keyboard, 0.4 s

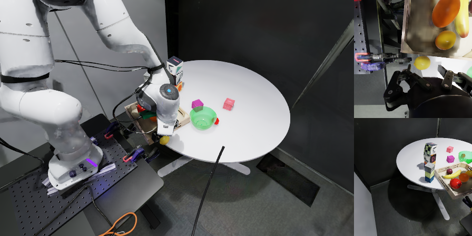R -65 700 493, -11 98 14, 75 -1 66, 88. Camera 758, 0 75 67, 100 0 0

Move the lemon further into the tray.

> a5 f26 w5
